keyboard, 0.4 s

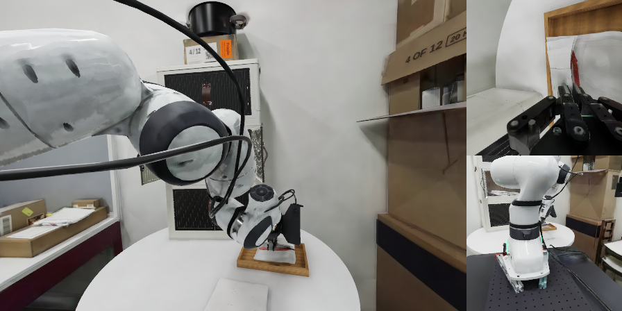R 147 407 738, 22 76 62, -26 66 -71, 9. Camera 463, 0 7 100, 100 5 0

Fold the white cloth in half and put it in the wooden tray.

> r1 x9
